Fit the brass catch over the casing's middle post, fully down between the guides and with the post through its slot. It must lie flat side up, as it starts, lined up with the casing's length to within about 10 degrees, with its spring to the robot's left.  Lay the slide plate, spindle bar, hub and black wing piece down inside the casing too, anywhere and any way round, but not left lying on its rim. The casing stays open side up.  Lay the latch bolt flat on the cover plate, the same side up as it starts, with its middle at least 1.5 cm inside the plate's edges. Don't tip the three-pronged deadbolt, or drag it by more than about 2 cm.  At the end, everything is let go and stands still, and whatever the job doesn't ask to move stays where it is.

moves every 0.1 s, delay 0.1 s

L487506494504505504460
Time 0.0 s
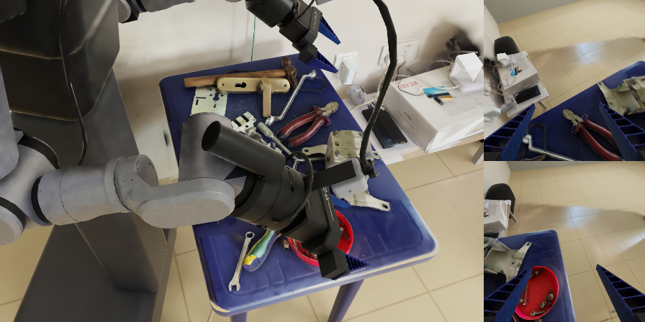C551 R547637325581558506509499400104e426602322 L556634436582555484479503402104e435603454

L474511489507510507460
L478509490505508506460e495493525
L478509490506507506460e498492528
L471511487508510508460
L477509489505508506471
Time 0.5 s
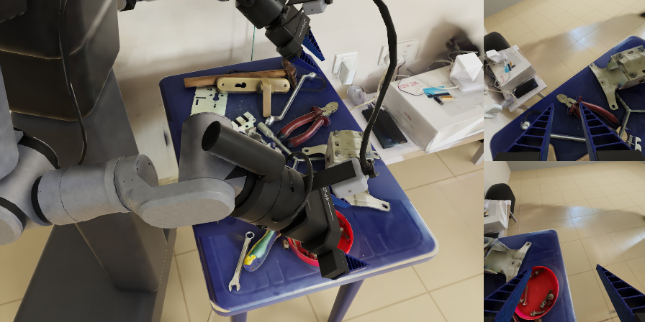C551 R547637325581558506509499400104e426602322 L545639432573566480465510407034e433600462

L478509490506508506487
L471512488508511508500
L478508490505508505500e501496511
L478509490505508506500
L472512488508510508500
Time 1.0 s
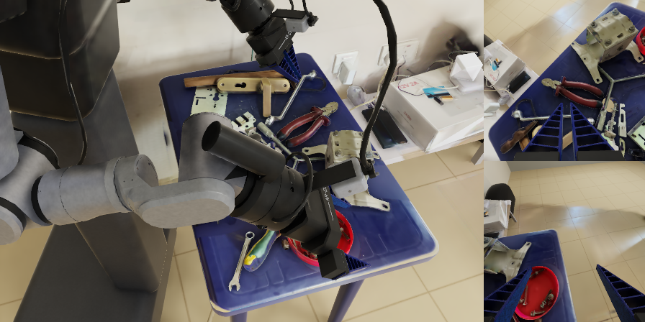C551 R547637325581558506509499400104e426602322 L532644427561576478450515415014e432599467

L479508489506508506500
L479508489506508506500
L473511488507510507500
L479508489505508505500
L479508491506508506500
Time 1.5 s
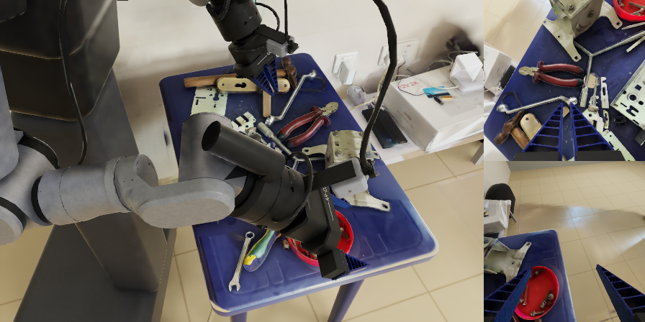C551 R547637325581558506509499400104e426602322 L519650421547586479435518426014e434598469

L473510488508511508500
L479508489505509505500
L479508490505508505500
L472511489508510508500
L479508489506508506500
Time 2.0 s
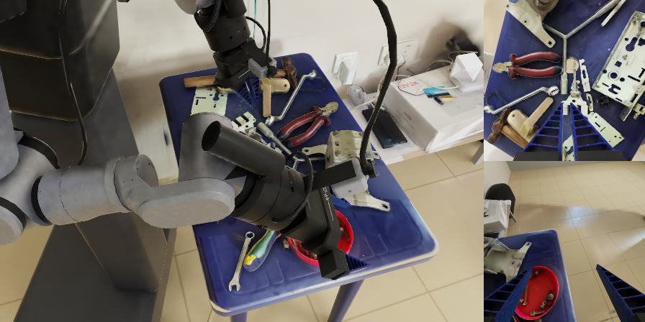C551 R547637325581558506509499400104e426602322 L506655417533593483422517440014e436599467

L479508490506508506500
L472512489507510508500
L479509489505508506500
L479509490506508506500
L473511488508510507500
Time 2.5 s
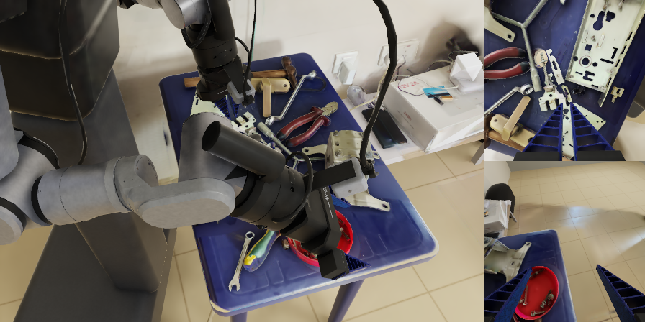C551 R547637325581558506509499400104e426602322 L494660412519598490412513454014e440601463

L478509490506508506500
L479508491505508506500e513501495
L477509491506509506500e516501494
L479509491506509506500
L488505494503504503500
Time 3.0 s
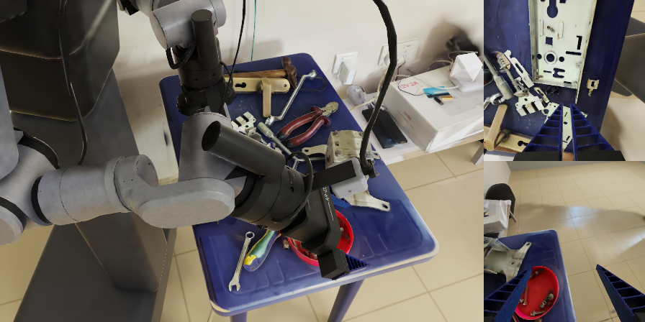C551 R547637325581558506509499400104e426602322 L482665407507600500405507470014e445602459

L491504496503503502500
L489505496503504503500e512500497
L489504495503505503500e515499498
L493503498503504502500
L493503497502503502500
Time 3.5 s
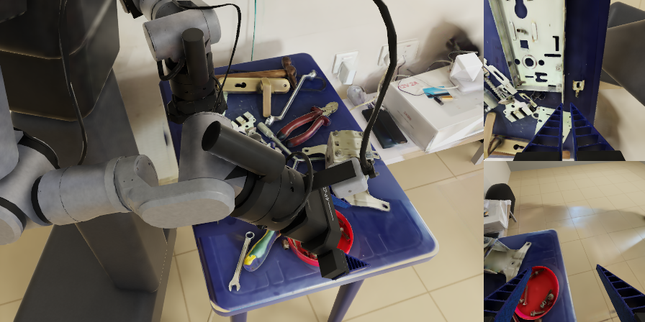C551 R547637325581558506509499400104e426602322 L476667405502600505403503477014e449602456

L493503497502502502500
L493502497502502502500e514498500
L494502497502503502500e518497501
L497502499502503501500
L498502499
